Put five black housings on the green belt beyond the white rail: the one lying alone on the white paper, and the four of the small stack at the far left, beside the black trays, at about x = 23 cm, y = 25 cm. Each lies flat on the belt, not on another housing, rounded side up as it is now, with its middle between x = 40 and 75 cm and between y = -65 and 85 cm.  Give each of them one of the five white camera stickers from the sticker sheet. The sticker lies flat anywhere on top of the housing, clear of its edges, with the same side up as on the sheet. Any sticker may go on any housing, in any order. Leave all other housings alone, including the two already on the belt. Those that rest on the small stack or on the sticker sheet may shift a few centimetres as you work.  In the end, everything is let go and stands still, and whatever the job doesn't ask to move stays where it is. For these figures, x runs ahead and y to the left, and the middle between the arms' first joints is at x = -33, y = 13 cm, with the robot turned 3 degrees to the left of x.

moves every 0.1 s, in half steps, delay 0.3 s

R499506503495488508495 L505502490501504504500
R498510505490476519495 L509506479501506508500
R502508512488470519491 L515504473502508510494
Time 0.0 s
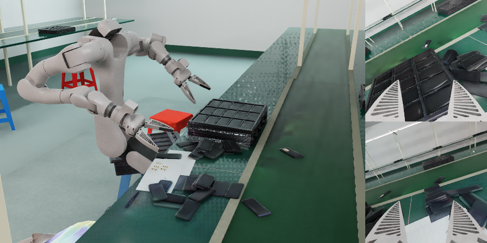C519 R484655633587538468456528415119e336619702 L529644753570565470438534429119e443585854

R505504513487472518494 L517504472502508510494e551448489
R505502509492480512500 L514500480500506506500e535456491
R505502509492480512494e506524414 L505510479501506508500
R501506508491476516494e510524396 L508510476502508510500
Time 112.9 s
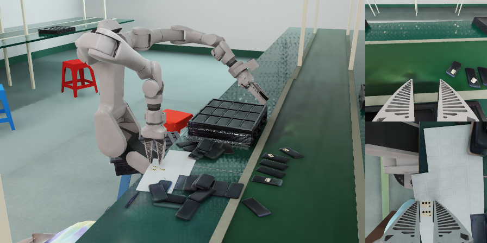C519 R471689653500600500595500468033e428563602 L608649745565570471459500409060e497565829

R496514500
R496514500501498502500
R497510499
R496508500
R496508500e510494505
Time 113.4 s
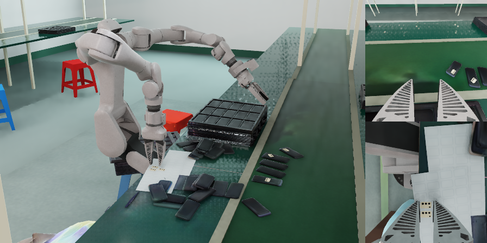C519 R471691653500600500595500470033e428563602 L608649745565570471459500409060e497565829

R496508500e510492505
R500504500
hold
R496504501
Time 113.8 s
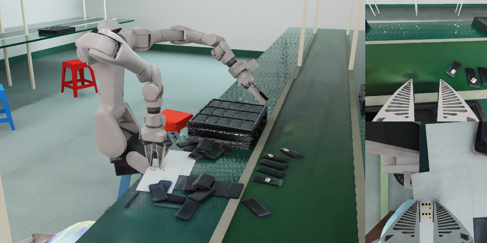C519 R471693653500600500596500471033e428563602 L608649745565570471459500409060e497565829

R494504502501500502495
R494504502501500502495
R494502500501502502494
R496502500499502503494
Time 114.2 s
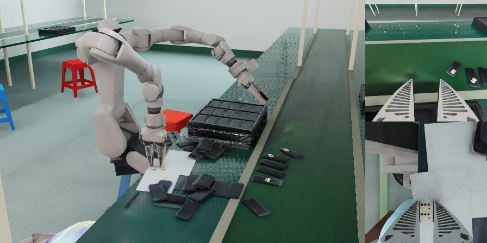C519 R471693652500600500596500471032e429563603 L608649745565570471459500409060e497565829

R496502500499500503494
R497502499500500500494
R498500501500500500495
R498500501500500500495
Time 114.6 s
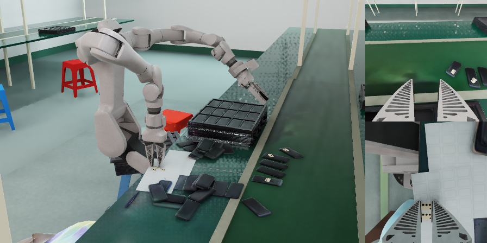C519 R471693653500600500596500471026e429563603 L608649745565570471459500409060e497565829

R498500501500500500507
hold
hold
hold
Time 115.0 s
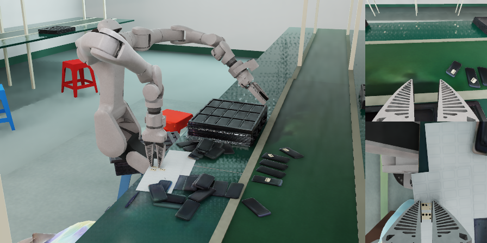C519 R471693653500600500596500470026e430563603 L608649745565570471459500409060e497565829

R500498500494500502500
R500498500491500504500
R499500498487500505500
R499500498487500505500
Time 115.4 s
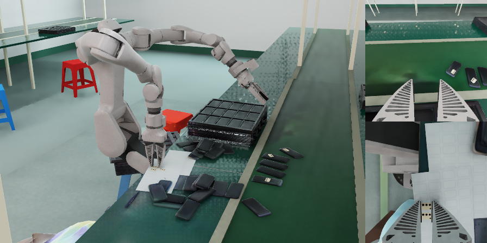C519 R471693653499600499595500470026e432563604 L608649745565570471459500409060e497565829

R499500498485498506500e565486535
R499500498485500506500e567476543
R507496497486498503500
R513492500490498502500
